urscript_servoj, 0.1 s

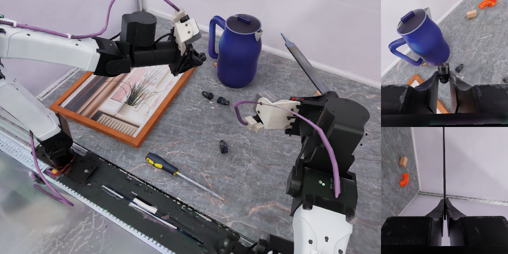R joints 10 35 38 -13 -9 -90, 285 -262 298, 93 32 -17, 17 3 99, 4. L joints -34 76 45 18 1 20, 358 71 212, 79 -57 -23, -61 -72 -32, 19. Camera -205 -227 716, 54 31 -78, 50 -87 0
servoj([0.1695, 0.6093, 0.6587, -0.2251, -0.1547, -1.5758]) # right
rq_move(244) # right
servoj([-0.5989, 1.3283, 0.7850, 0.3134, 0.0202, 0.3564]) # left
rq_move(199) # left

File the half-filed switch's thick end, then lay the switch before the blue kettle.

servoj([-0.0598, 0.6229, 0.7304, -0.1068, -0.4247, -1.5645]) # right
rq_move(255) # right
servoj([-0.5917, 1.4367, 0.9017, 0.0566, 0.1028, 0.4506]) # left
rq_move(255) # left
